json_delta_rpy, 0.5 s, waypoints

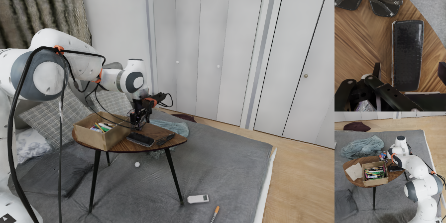R 632 -1 106, 6 0 -100, -99 11 -6, 82. Camera -84 -475 567, 83 38 -41, 42 -91 -1

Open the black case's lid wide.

{"arm": {"position": {"x": -6.7, "y": -8.8, "z": -73.5}, "rotation": {"roll": 0.0, "pitch": 0.1, "yaw": 0.1}}}
